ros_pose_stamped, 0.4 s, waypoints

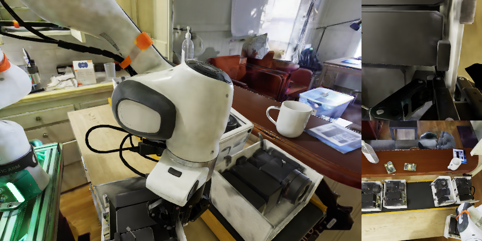R 402 -369 88, -13 1 -99, 99 -5 -13, 13. Camera 313 -607 496, 32 81 -49, 94 -35 3
pose: {position: {x: 0.4017, y: -0.3692, z: 0.0882}, orientation: {x: -0.724, y: -0.687, z: 0.043, w: 0.046}}
gripper: {position: 0.0128}

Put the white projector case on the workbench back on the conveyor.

pose: {position: {x: 0.4026, y: -0.3731, z: 0.0800}, orientation: {x: -0.724, y: -0.686, z: 0.046, w: 0.050}}
gripper: {position: 0.0125}
